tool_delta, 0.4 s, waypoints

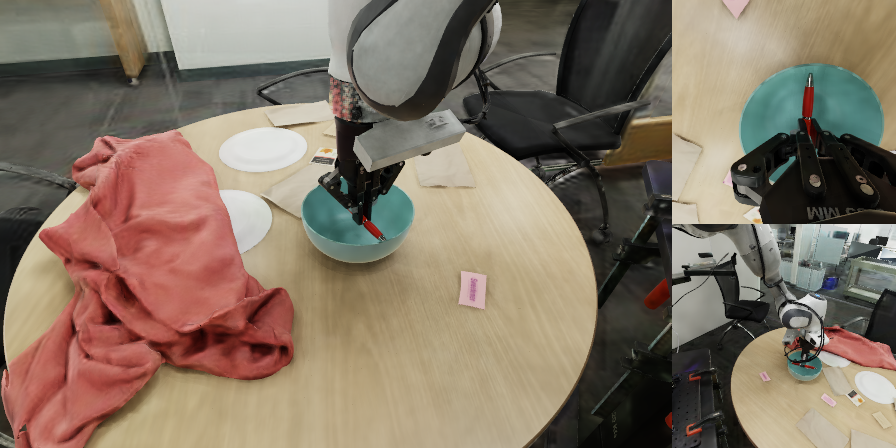R 35 387 472, 1 100 -1, -87 1 -49, 11. Camera 447, -1 65 76, 100 1 0

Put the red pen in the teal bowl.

R496502514499498499490
